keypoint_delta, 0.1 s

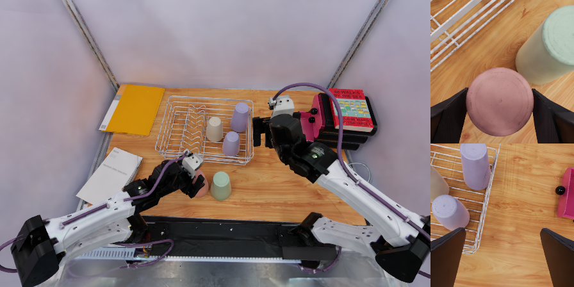R 181 592 409, -5 44 89, 99 -8 9, 85. L -80 752 305, 63 55 55, 66 -1 -75, 68. Camera 862, -1 86 52, 100 1 0

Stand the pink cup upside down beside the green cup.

R500500500500500500500500500 L498502500513501484491501512
